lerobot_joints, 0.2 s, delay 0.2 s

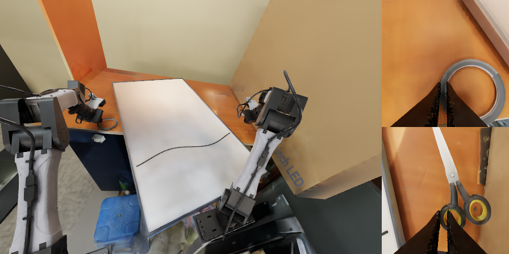R joints -46 129 107 -42 -14 -37, 405 -587 83, 46 -13 -88, -13 -99 8, 12. L joints 2 150 128 -41 14 23, 606 205 16, 44 -23 -87, -44 -90 2, 11. Camera -77 15 566, 67 -34 -66, -33 -93 16
{"right_j1.pos": -45.9, "right_j2.pos": 129.1, "right_j3.pos": 107.1, "right_j4.pos": -42.5, "right_j5.pos": -14.0, "right_j6.pos": -36.9, "right_grip.pos": 13, "left_j1.pos": 1.7, "left_j2.pos": 150.2, "left_j3.pos": 128.3, "left_j4.pos": -41.4, "left_j5.pos": 13.9, "left_j6.pos": 23.4, "left_grip.pos": 12}

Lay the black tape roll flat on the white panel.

{"right_j1.pos": -45.9, "right_j2.pos": 129.1, "right_j3.pos": 107.1, "right_j4.pos": -42.5, "right_j5.pos": -14.3, "right_j6.pos": -36.9, "right_grip.pos": 0, "left_j1.pos": 1.9, "left_j2.pos": 146.7, "left_j3.pos": 127.9, "left_j4.pos": -40.6, "left_j5.pos": 13.9, "left_j6.pos": 23.5, "left_grip.pos": 1}
